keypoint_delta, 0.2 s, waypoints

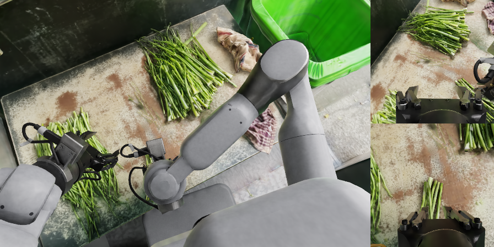R -95 852 159, -17 94 29, 95 9 29, 29. L -207 659 184, 15 84 53, 81 20 -55, 74. Camera 914, 0 94 34, 100 0 0

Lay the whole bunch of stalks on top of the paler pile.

R555482534493502490497500506 L515524502496510463543505498
